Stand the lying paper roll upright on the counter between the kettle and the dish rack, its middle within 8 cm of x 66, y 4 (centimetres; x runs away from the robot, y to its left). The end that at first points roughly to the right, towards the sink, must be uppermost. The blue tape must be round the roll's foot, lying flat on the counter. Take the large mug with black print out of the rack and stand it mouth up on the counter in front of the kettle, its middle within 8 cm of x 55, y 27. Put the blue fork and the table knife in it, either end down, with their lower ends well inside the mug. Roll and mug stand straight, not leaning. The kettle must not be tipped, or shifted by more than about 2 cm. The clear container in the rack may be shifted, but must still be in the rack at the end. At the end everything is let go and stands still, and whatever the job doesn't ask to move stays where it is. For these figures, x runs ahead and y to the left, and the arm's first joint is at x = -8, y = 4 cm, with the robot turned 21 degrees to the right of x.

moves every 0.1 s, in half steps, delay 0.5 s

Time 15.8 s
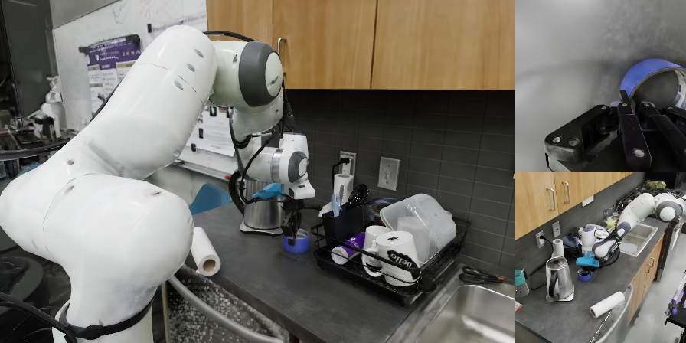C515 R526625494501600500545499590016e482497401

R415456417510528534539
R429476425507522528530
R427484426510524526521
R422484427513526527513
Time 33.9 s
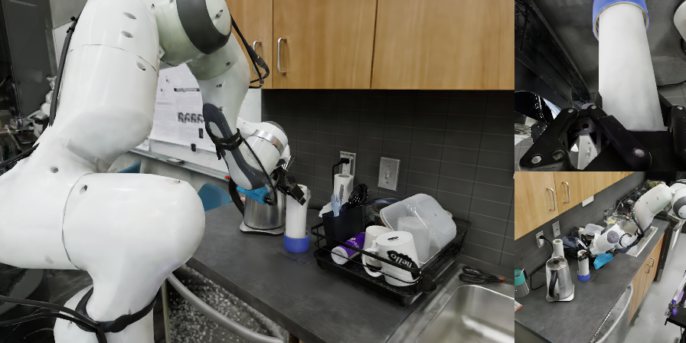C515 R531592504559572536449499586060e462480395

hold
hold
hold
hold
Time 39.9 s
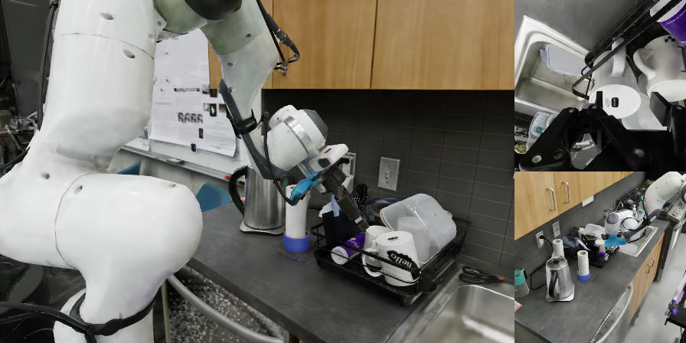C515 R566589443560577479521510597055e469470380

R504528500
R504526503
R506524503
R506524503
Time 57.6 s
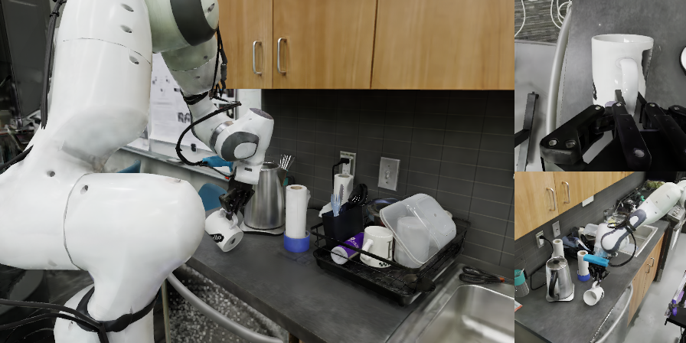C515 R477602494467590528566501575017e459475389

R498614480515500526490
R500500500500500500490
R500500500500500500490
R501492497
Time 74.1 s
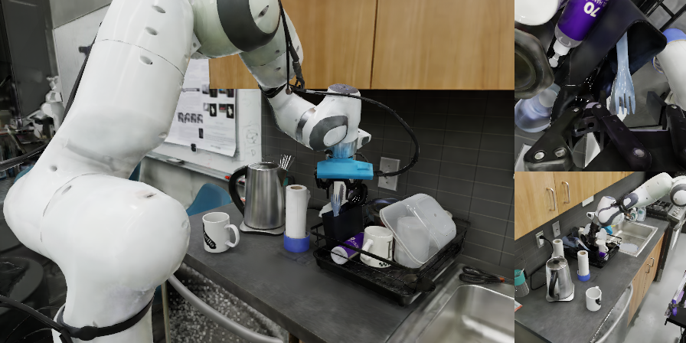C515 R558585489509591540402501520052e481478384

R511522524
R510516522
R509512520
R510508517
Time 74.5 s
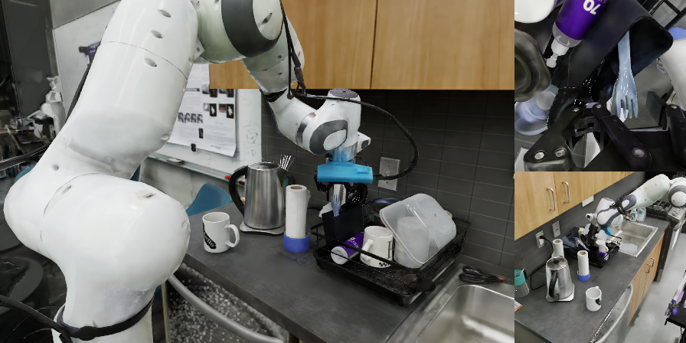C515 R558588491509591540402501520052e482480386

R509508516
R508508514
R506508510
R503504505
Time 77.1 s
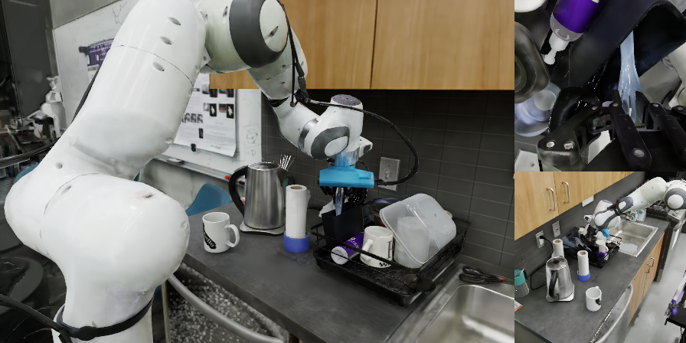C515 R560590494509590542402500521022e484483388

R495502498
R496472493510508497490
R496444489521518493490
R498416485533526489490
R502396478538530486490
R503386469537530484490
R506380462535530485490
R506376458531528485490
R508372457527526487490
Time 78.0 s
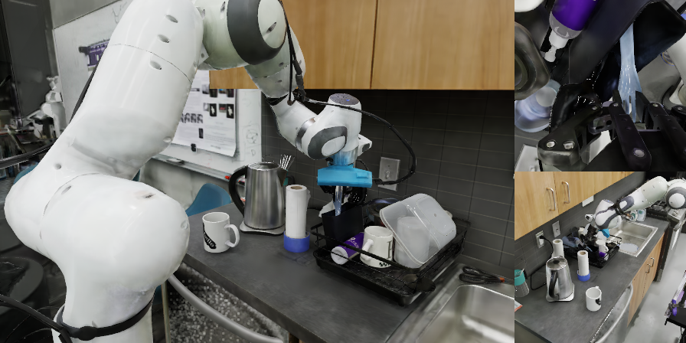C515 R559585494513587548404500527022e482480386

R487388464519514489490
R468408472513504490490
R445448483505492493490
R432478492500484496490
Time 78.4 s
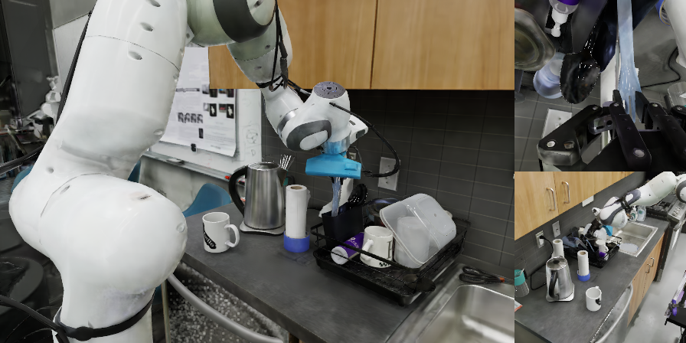C515 R558569493526575560408499540021e477472378

R430500498495482496490
R429510503493478499490
R426512507493476499490
R429508508493474499490
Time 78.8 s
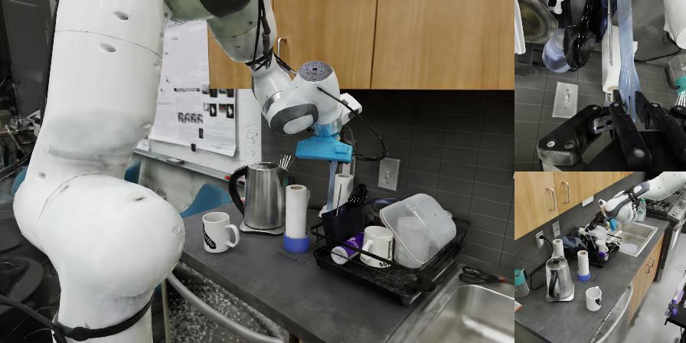C515 R552554490530569566409499542021e471466370

R427504509493474499490
R423504511493474499490
R426502511493474499490
R424504512492474498490
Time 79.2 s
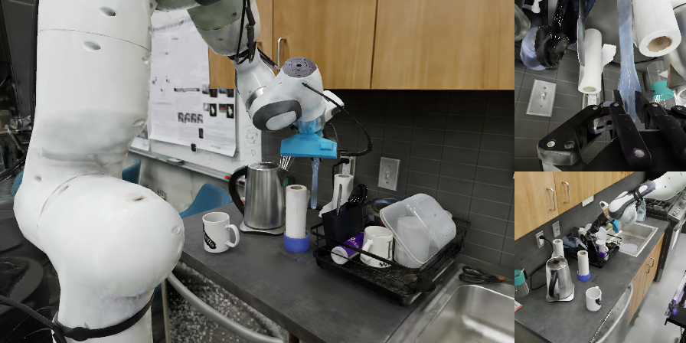C515 R540555492523571567406501533021e467464367

R423504513492472498490
R425504514492474498490
R425504514493474499490
R428504515493474499490
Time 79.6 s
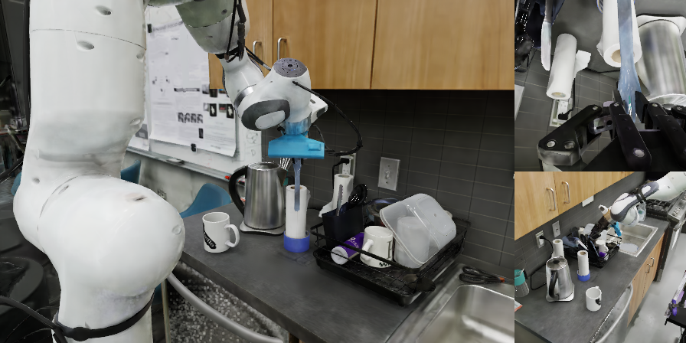C515 R526558494513574566402500519021e465463366

R434504514495474498490
R458500512496482497490
R467498511496484497490
R474498510496486497490
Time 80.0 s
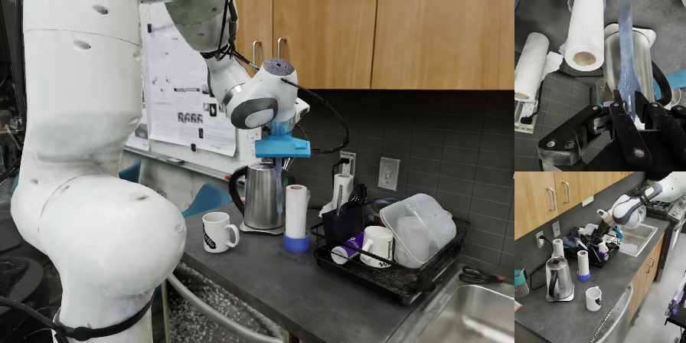C515 R512560496503577564400500504021e462462365

R476496511496488497490
R481494511499490498490
R486494512499492498490
R492492511499494498490
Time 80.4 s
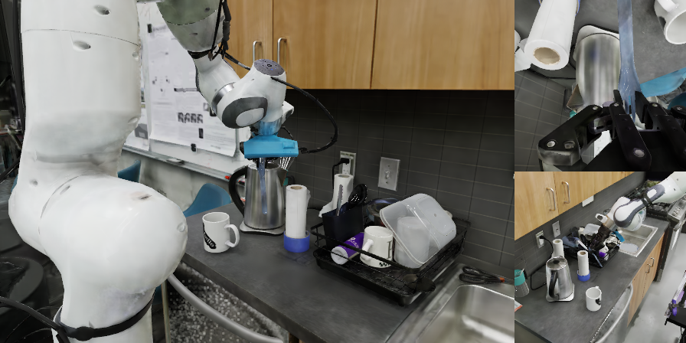C515 R500562498495579561400500492021e461462365

R495492512499494498490
R497492511
R496492514500496500490
R498490513502496499490
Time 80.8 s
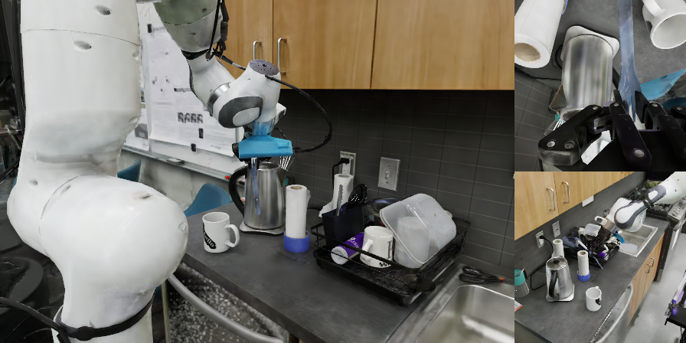C515 R494563498491580559401499485021e460462365

R505490513
R511490512
R513490511
R516490512
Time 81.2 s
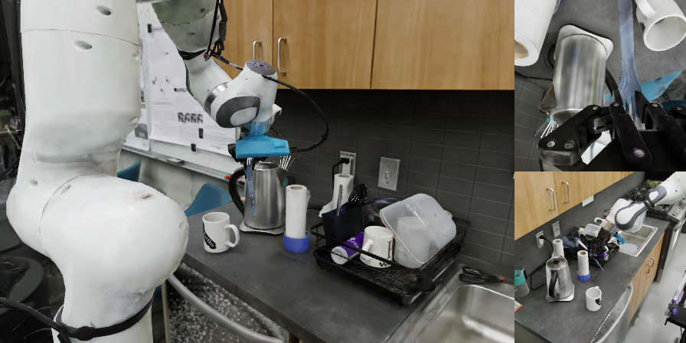C515 R490563498489581558402499482021e460462365

R516490512
R515490510
R513490511
R510494510
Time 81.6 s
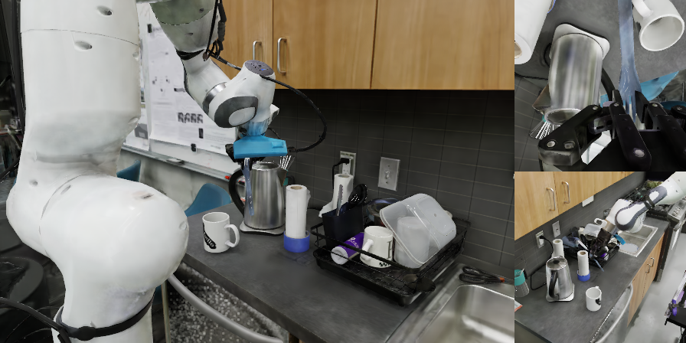C515 R489563499488581557402499480021e460462365

R506498506
R503502505
R499504503
R499506503
R499506503
R499504503
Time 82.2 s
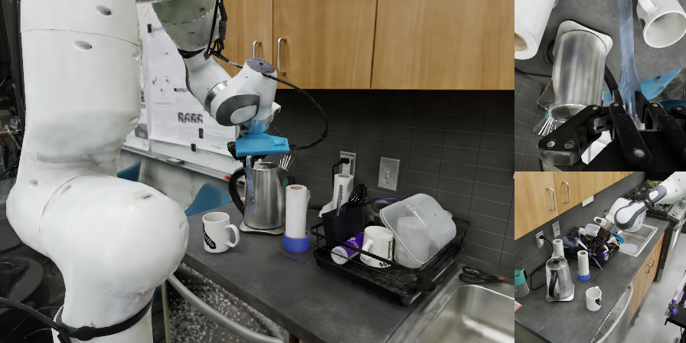C515 R490562499489580558402500481021e460462365

hold
hold
hold
hold
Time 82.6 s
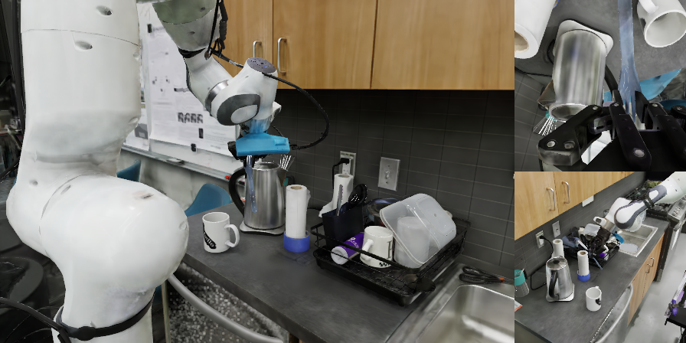C515 R491562500488581558402500480021e460462366

hold
R472500511501494502490
R445502524504486503490
R421502535505480502490
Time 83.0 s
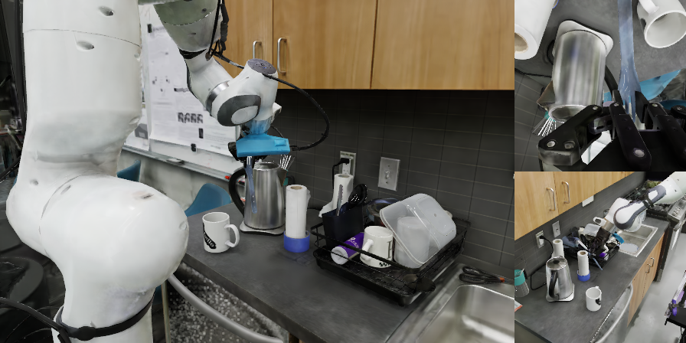C515 R491562500488581558402500480021e460463366

R410504544506478503490
R406504545509478504490
R409504546510480506490
R411502545510480506490
R413502546510480506490
R413502546510480506490
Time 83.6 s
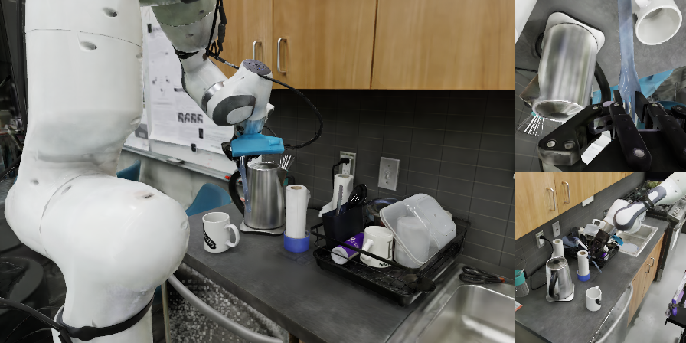C515 R481563503483580557404500472021e460463368

R413510546510480506490
R413518546508480507490
R438516537507486505490
R465540524505492504490
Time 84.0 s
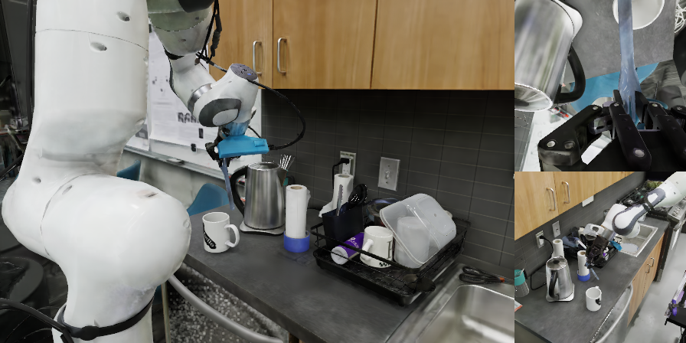C515 R469563509476578558408500462021e460464371

R486562512
R501582502501502502490
R508594498
R512590493501504497490
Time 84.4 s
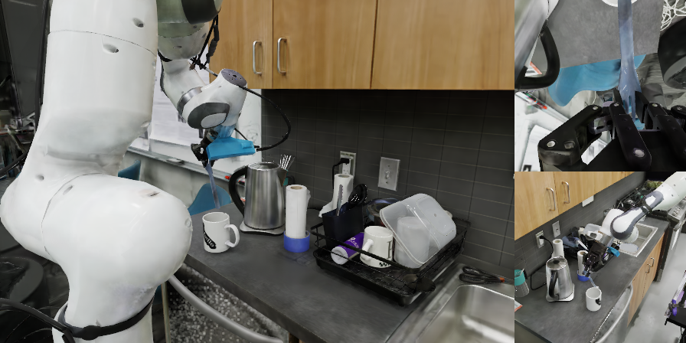C515 R454565515467576556413500450021e461467376

R513580490
R513564490501506497490
R511538491502506499490
R511528491
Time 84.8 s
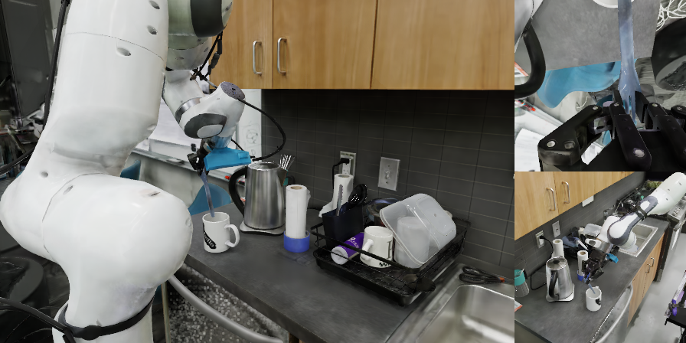C515 R452576515465576555415498448021e463470382

R510522492
R510522492501506497490
R510522492
R510522492
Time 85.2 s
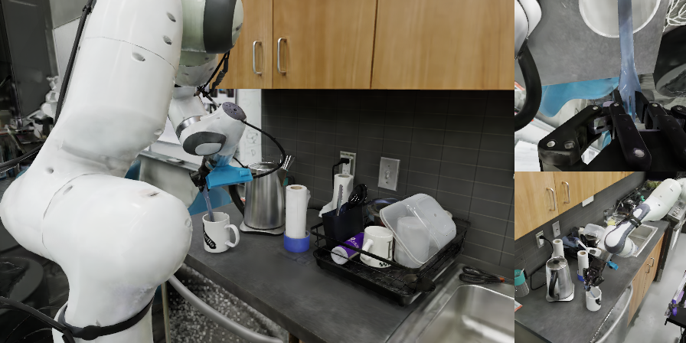C515 R453586514465577554415499447021e466474386

R510522492
R509520491
R509520491
R508514493
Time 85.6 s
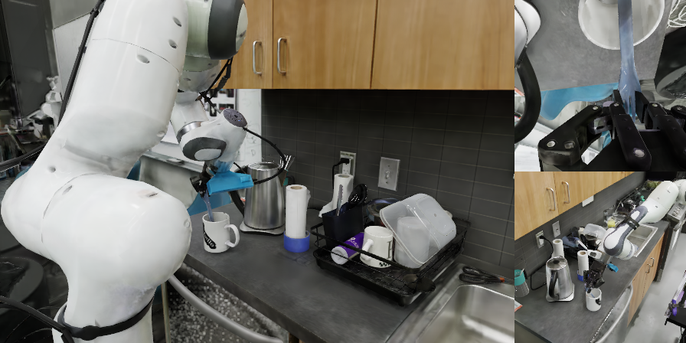C515 R454591513466577554415498448021e468476388

R508508493
R509502495
R507498496
R507498496
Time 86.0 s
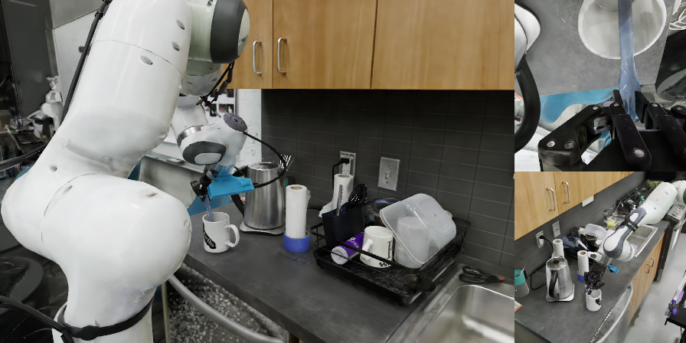C515 R454593512466578553415499448021e468477389

R507498496
R506500494
R503502494
R502504492
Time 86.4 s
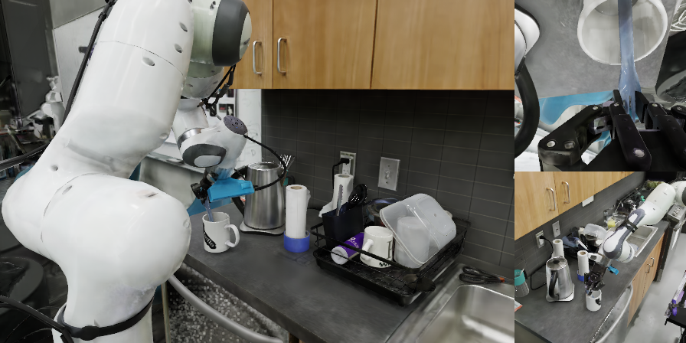C515 R455595512466578553415499448021e469477390

R501502493
R499500494
hold
hold
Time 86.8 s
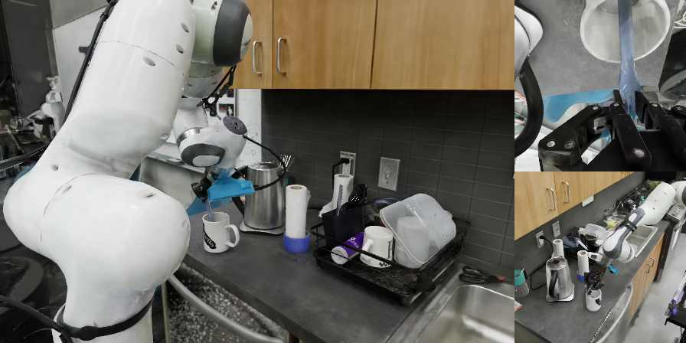C515 R455594512467577555414500449021e469478389

hold
hold
hold
hold
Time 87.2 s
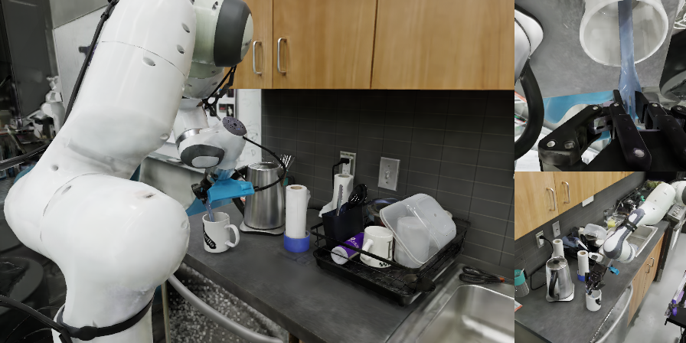C515 R455595512468577555414500450021e470477389

hold
hold
hold
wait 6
R500502500500500500516
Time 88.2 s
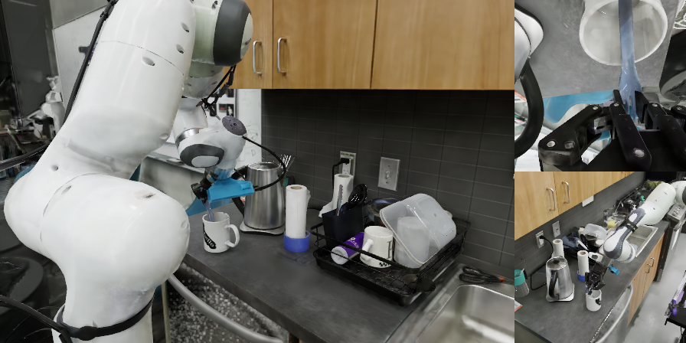C515 R455595512468577555414500450021e469477389

R500502500500500500516
R501500502500500500516
R501500502500500500509
hold
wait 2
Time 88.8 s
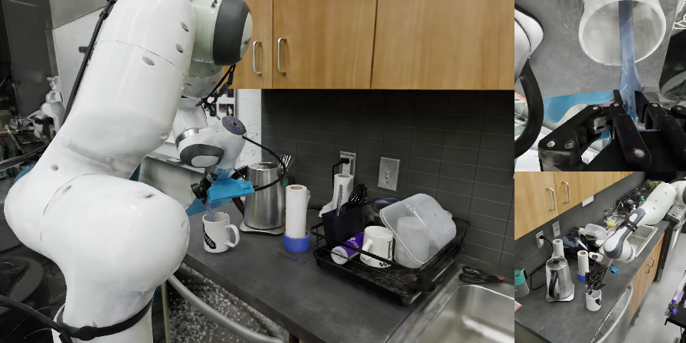C515 R455595511468577555414500450024e469477389

hold
hold
hold
hold
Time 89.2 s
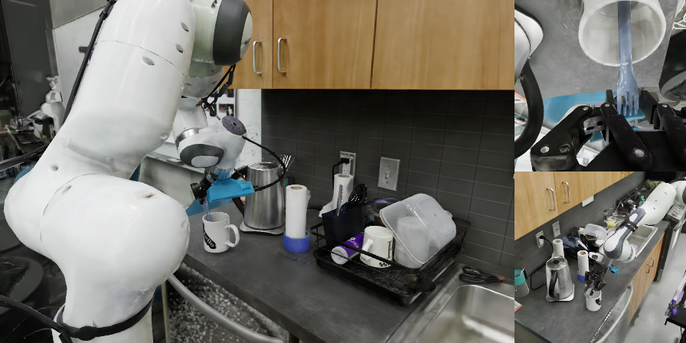C515 R455595511468577555414500450037e469476388

hold
R515466478
R532432455
R555422446498508501500
R569424443497514502500
R567440449495518503500
R569456455495524503500
R572468464495526503500
R575472470496528505500
R555482479496522505500
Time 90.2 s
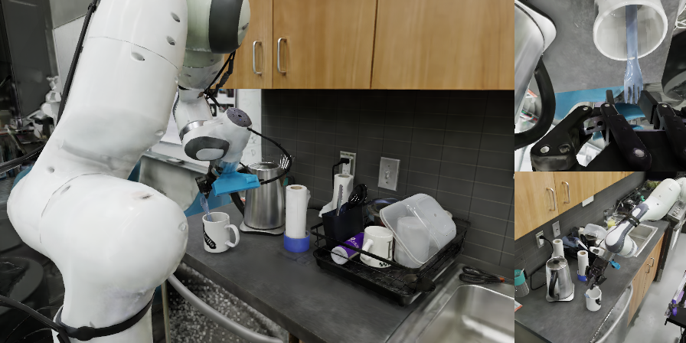C515 R464586508471577557412502453037e468472383

R558482481496522505500
R564482483495524503500
R576478480495528503500
R557484484496520500500
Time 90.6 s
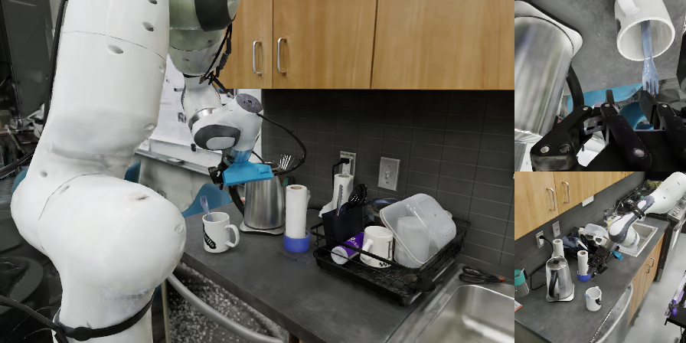C515 R474580504477577559407502462037e466468376

R561486482496522500500
R565488482496524500500
R581486480496528500500
R560490485497520499500
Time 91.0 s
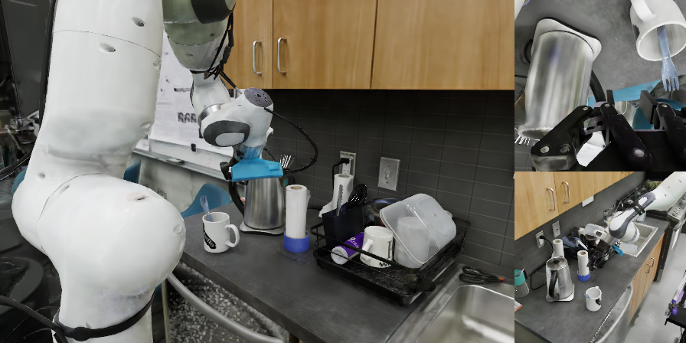C515 R487576502484578561403499476037e465466373

R565492485497520499500
R570492486496522497500
R583492485496526497500
R560494489497520499500
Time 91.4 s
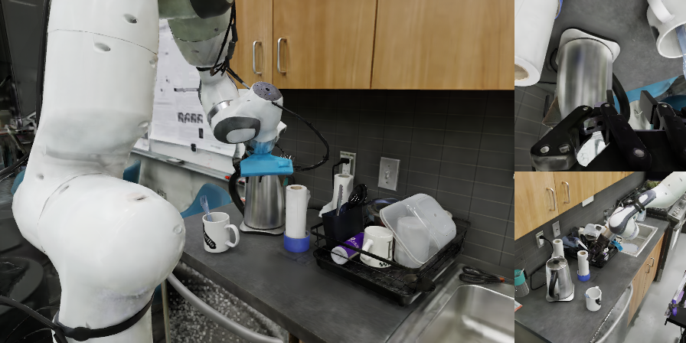C515 R496573500490578562401499486037e466466372

R564496492497520499500
R571496492497522499500
R585494492497526499500
R565496498500520500500
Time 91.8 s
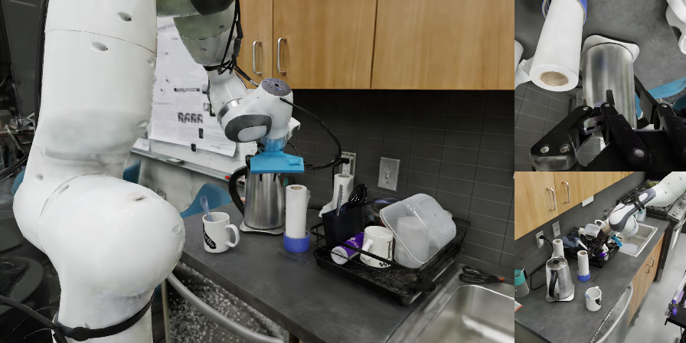C515 R507572498497579562400499497037e466465371

R566500500500520500500
R573502500500522500500
R589506499497524499500
R569508505497518499500
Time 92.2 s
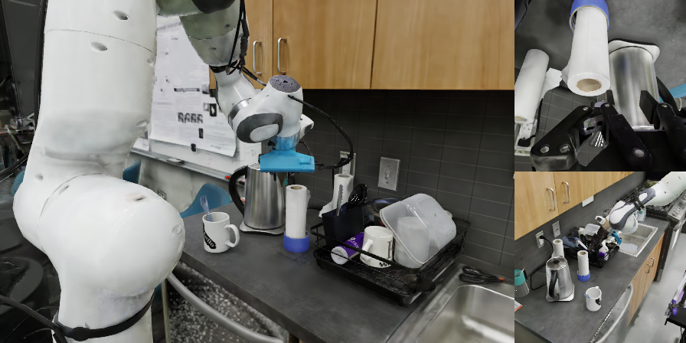C515 R518571494504580560400499508037e467465370

R573512507499520498500
R576514508500520500500
R583514509499522498500
R569514512499518498500
